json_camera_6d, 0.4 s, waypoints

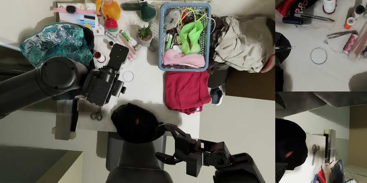R 59 194 568, -87 -1 50, -1 -100 -4, 94. L -91 -26 598, -1 -4 100, 93 38 2, 1. Camera 706, 1 4 -100
{"right": {"position": [0.059, 0.194, 0.568], "rotation": [-0.499, 0.044, -0.865, -0.013, -0.999, -0.043], "gripper": 0.094}, "left": {"position": [-0.091, -0.026, 0.598], "rotation": [0.379, -0.925, -0.033, 0.925, 0.378, 0.022], "gripper": 0.001}}

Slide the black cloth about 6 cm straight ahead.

{"right": {"position": [0.019, 0.192, 0.600], "rotation": [-0.493, 0.043, -0.869, -0.012, -0.999, -0.042], "gripper": 0.076}, "left": {"position": [-0.092, -0.026, 0.597], "rotation": [0.406, -0.913, -0.040, 0.914, 0.405, 0.027], "gripper": 0.000}}
